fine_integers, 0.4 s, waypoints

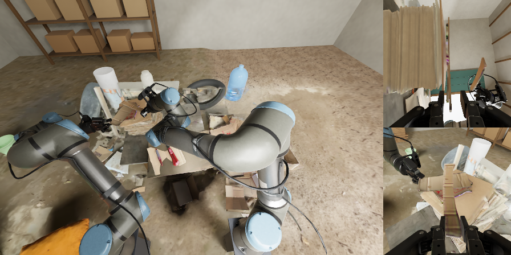R 614 198 289, 47 61 -64, 83 -55 9, 28. L 650 453 174, 27 -96 6, -8 4 100, 30. Camera -63 -51 897, 65 -2 -76, -6 -100 -2
61415,19835,28896,-22472,-12735,-11130,2767,64987,45334,17403,15049,1566,2653,2993

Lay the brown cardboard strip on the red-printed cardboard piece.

66320,27600,26298,-22481,-12723,-11143,0,62633,50999,17445,15054,1552,2662,3024
